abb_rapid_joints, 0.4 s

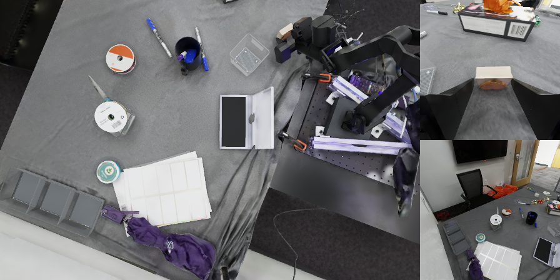R joints -36 106 26 41 0 0, 307 -221 29, 63 -45 -63, -58 -81 0, 67. Camera 410 268 855, 2 -5 -100, -93 -36 0
MoveAbsJ [-35.7,106.1,25.6,41.3,0.0,-0.2], vmax, fine, tool0;
g_MoveTo 66.5;

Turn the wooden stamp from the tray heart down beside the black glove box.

MoveAbsJ [-35.7,105.9,51.9,-11.8,0.0,-0.2], vmax, fine, tool0;
g_MoveTo 66.7;
